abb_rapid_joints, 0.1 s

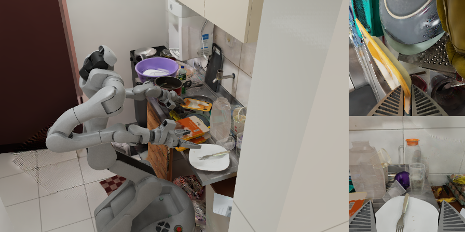R joints -143 4 8 -166 5 -25 7, 359 -254 184, 93 1 -36, 1 -100 -1, 119. L joints 86 33 16 -125 87 26 -57, 538 301 27, 76 19 -62, -65 22 -73, 12. Camera -221 -1446 1234, 30 77 -56, 93 -37 0
T_ROB_R: MoveAbsJ [-142.8,4.1,8.3,-165.9,5.3,-24.5,6.6], vmax, fine, tool0;
T_ROB_R: g_MoveTo 118.9;
T_ROB_L: MoveAbsJ [86.2,33.2,15.7,-125.3,86.8,26.0,-57.4], vmax, fine, tool0;
T_ROB_L: g_MoveTo 12.0;

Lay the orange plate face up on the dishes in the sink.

T_ROB_L: MoveAbsJ [86.3,33.0,15.9,-124.6,86.8,26.0,-56.6], vmax, fine, tool0;
T_ROB_L: g_MoveTo 4.5;
